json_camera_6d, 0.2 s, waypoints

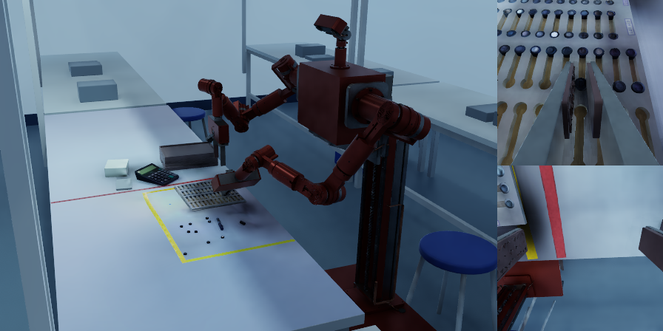R -122 -29 2317, 2 93 37, -32 -35 88, 94. L -89 100 2106, -33 36 87, 91 -14 40, 9. Camera 839, 0 -94 -34
{"right": {"position": [-0.122, -0.029, 2.317], "rotation": [-0.946, 0.139, -0.294, -0.324, -0.349, 0.879], "gripper": 0.094}, "left": {"position": [-0.089, 0.100, 2.106], "rotation": [-0.262, -0.924, 0.278, 0.907, -0.137, 0.398], "gripper": 0.009}}

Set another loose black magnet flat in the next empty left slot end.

{"right": {"position": [-0.122, -0.029, 2.317], "rotation": [-0.946, 0.140, -0.293, -0.324, -0.349, 0.879], "gripper": 0.094}, "left": {"position": [-0.089, 0.100, 2.106], "rotation": [-0.262, -0.924, 0.279, 0.907, -0.137, 0.398], "gripper": 0.024}}
